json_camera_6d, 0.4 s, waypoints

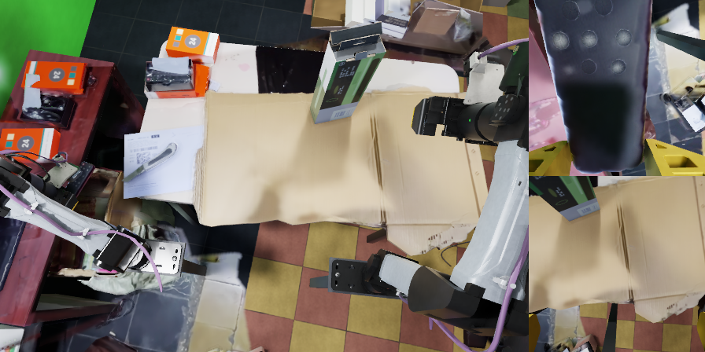R 335 -98 650, 2 -15 99, 99 12 0, 93. L -561 70 1007, 2 30 95, 90 41 -15, 39. Camera 1088, 1 -29 -96
{"right": {"position": [0.335, -0.098, 0.650], "rotation": [0.116, -0.981, -0.155, 0.993, 0.118, -0.004], "gripper": 0.093}, "left": {"position": [-0.561, 0.070, 1.007], "rotation": [0.435, -0.860, 0.265, 0.900, 0.409, -0.149], "gripper": 0.039}}

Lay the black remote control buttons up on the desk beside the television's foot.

{"right": {"position": [0.335, -0.098, 0.650], "rotation": [0.116, -0.981, -0.156, 0.993, 0.118, -0.004], "gripper": 0.093}, "left": {"position": [-0.688, 0.191, 1.015], "rotation": [0.176, -0.941, 0.290, 0.984, 0.169, -0.049], "gripper": 0.028}}
